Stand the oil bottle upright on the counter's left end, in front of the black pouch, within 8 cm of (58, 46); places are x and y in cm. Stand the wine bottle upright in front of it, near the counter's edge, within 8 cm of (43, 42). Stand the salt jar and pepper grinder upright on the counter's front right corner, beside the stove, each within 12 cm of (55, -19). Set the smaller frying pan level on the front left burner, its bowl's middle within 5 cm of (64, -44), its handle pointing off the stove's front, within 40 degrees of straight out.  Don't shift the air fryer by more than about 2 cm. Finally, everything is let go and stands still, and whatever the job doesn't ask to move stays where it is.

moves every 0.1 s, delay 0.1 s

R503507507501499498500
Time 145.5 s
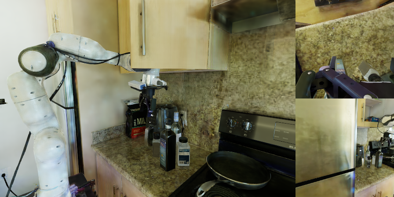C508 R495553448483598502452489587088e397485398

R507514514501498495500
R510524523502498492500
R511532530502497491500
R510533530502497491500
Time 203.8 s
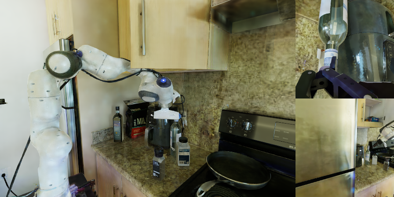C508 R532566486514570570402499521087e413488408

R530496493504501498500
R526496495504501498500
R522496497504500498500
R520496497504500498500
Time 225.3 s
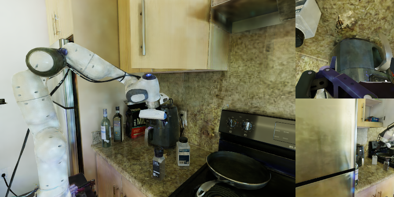C508 R516577473516588544406500534087e401485401

R545513484495512502500
R547514483495513503500
R548514483495514503500
R549514482494514503500
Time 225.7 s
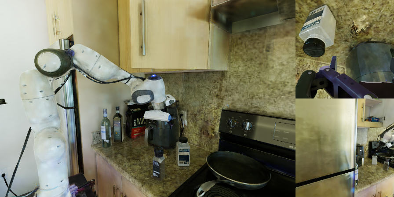C508 R527579468520590539411499546087e407486404

R546514483494513502500
R541514486495511502500
R536513489495509502500
R531511491496507502500
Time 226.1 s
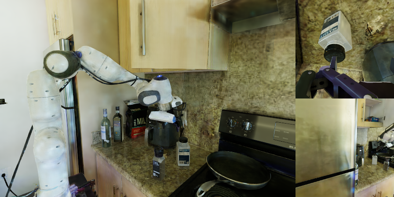C508 R536581463522591534418499557087e413488407

R527510492496506502500
R524509493496505501500
R521509493496504501500
R520509494496504501500
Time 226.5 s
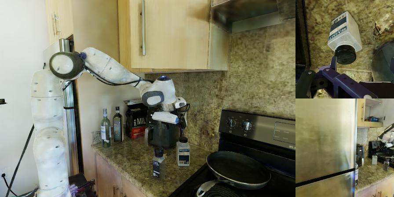C508 R541582461524592531422499562087e416489409

R520509494497504502500
R519509494497503502500
R517508494497502501500
R513508496497501501500
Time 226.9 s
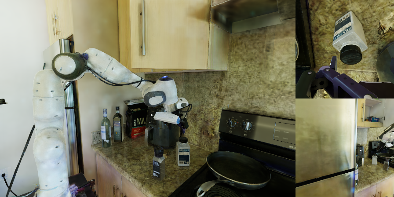C508 R544583460524592530424499565087e418489410

R511507497497501501500
R509507498497501501500
R509507498497500501500
R509507498497500501500
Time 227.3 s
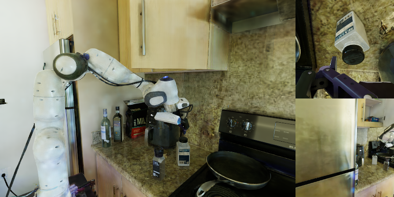C508 R545583460525592529424499565087e419490411

R508506499
R505505500
R502502501
hold
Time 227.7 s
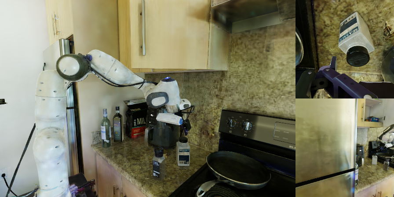C508 R548585459524593527425501566087e421491412

R498498501
R497498500
R497499500
R497499499
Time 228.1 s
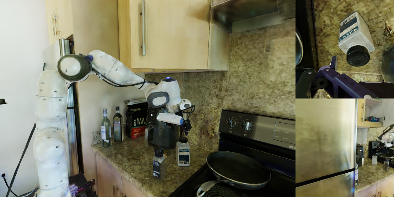C508 R548585459524593527424500565087e422491412

R497499500
R497499500
R497499500
R498499499
R502506503500500500495
R506513508500500500495
R512525515
R519535521
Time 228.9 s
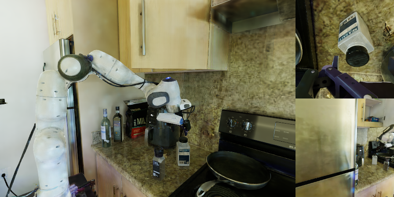C508 R548586460523594527424500565082e422491413

R521532520
R525532522
R526530523
R523521519503501498500
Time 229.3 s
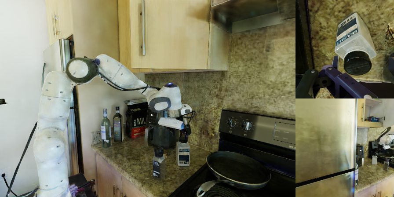C508 R550594464522594525424500565082e427494417

R521519517503501498500
R520517516503500498500
R517513513503500498500
R514509510503500498500
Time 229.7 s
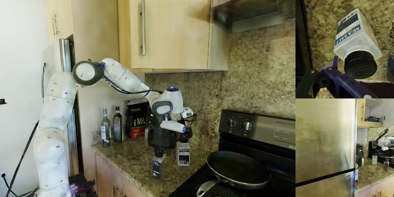C508 R553599467522594525424500566082e431497420

R512506508503500498500
R511504507503500498500
R510504506503500498500
R510504506502500498500
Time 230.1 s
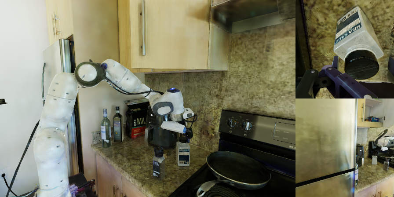C508 R554600468522594525425500566082e433498421

R509505504502499498460
R507504502501499499460
R504502501501499500460
R502500500500499500460
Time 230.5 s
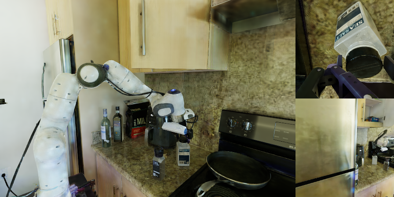C508 R556601469523593527425500566065e434499422

R500498500500500500460
R499498500500500500460
R498498500500500500460
R498498500500500500460
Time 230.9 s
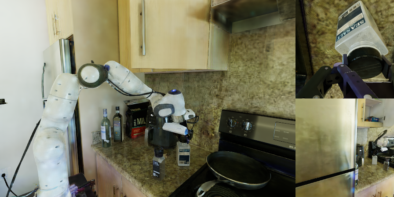C508 R557602469524593527424500565054e435499422

R498498500
R498498500
R498498500
R498498500
R498498500
R498498500
R498498500
R498498500
R498490500
R498482500
R498474500
R498468500
R499471499
R500478498
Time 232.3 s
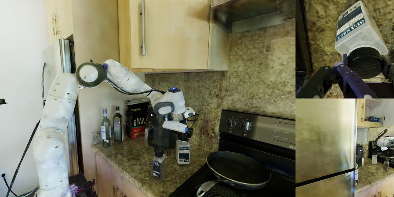C508 R556598470524593528424500565054e433498421

R500487497
R501492496
R501494496
R501494496
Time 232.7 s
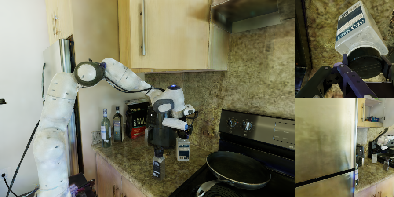C508 R556595470524593529423499564054e432497420

R502494496
R501494498
R501495499
R500498501
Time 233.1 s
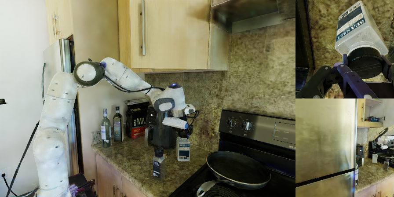C508 R556594469523593527424500565054e432497420

hold
hold
hold
hold
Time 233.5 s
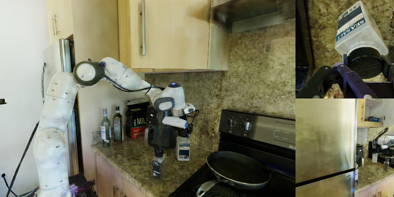C508 R556593470523593527424500565054e432497420

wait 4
R498501491500502500490
R496501483500505500490
R490501470500509500490
R485500460500512500490
R484497466500510499490
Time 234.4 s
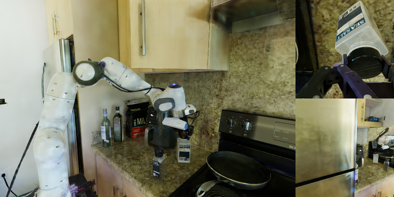C508 R556594464524594525428499569054e431496419

R480495464501511498490
R478494463501512498490
R477495461501514498490
R475495457501515498490
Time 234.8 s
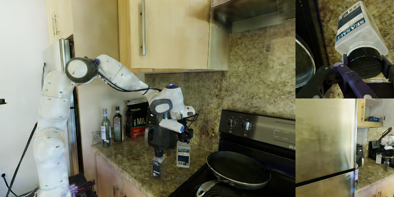C508 R553594453526594522437499577054e427493415

R474495456501516498490
R474495458501515498490
R473495460501514497490
R473495464501513497490
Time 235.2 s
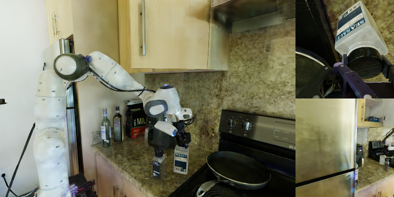C508 R547595440529594517450500586054e420490410

R477494473502509497490
R479497479502507497490
R482498483502506497490
R487504488501504497490
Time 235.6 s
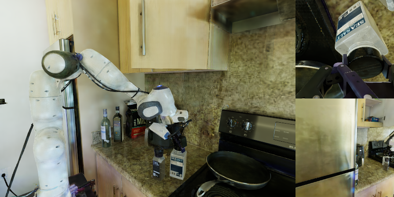C508 R542595431530594514458500591054e415488405

R492507492501502497490
R495508495500501497490
R498505497
R501504498
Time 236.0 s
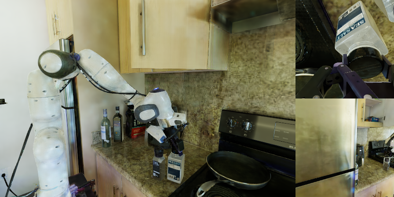C508 R538598429531594513461500592054e413488404

R502504499501500497490
R503506499501500497490
R504507499
R505507500
